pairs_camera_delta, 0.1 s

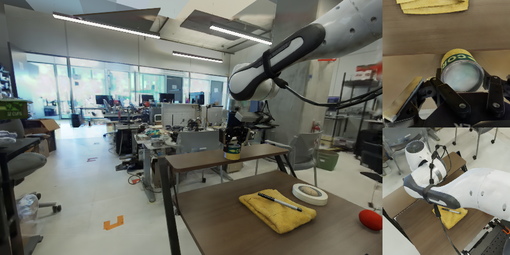R 177 96 680, -7 97 25, -92 4 -40, 65. Camera 368, 3 -98 -17

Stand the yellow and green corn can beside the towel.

position x=+0 y=-1 z=-2 grip=-40
